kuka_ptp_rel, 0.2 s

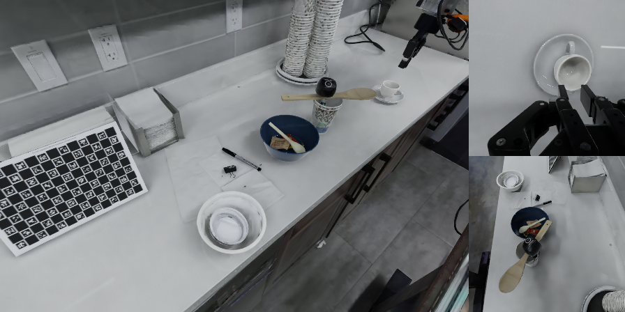R joints -32 39 -14 -71 19 100 -52, 550 -430 127, 0 24 -97, -8 97 24, 24. Camera 256 618 570, 53 -43 -73, -63 -78 1

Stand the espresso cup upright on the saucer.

PTP_REL {A1 0.01, A2 -0.39, A3 0.05, A4 0.16, A5 -0.17, A6 -0.23, A7 0.38}
